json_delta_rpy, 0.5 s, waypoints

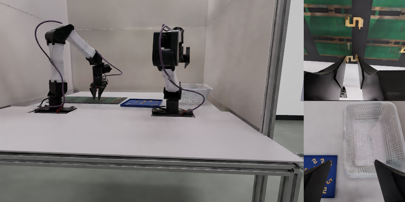R 233 -332 236, 90 -7 -43, -8 -100 0, 94. L 235 173 33, 21 7 -98, 1 -100 -7, 27. Camera -890 -273 226, 98 8 -18, 8 -100 0

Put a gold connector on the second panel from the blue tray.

{"right": {"position": {"x": -0.1, "y": -0.1, "z": 0.1}, "rotation": {"roll": 0.0, "pitch": -0.1, "yaw": 0.0}, "grip": 0.99}, "left": {"position": {"x": 21.4, "y": -1.4, "z": 8.1}, "rotation": {"roll": -2.9, "pitch": -5.1, "yaw": -1.5}, "grip": 0.21}}
